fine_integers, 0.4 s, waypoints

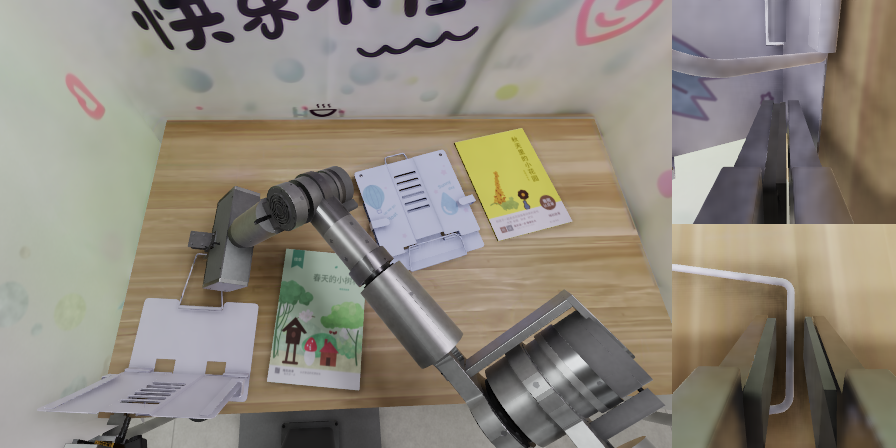R 505 157 20, 5 56 -83, 100 -8 0, 10. L 272 267 14, 95 -7 -31, -31 2 -95, 0. Camera 331 -49 640, 35 -5 -94, -4 -100 4
50521,15692,1989,-19658,-18119,-6051,983,27187,26661,1374,-13915,15030,-10924,0

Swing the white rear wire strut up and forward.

50176,15736,3747,-19667,-18050,-5975,0,27097,26590,1199,-14042,15203,-10863,0
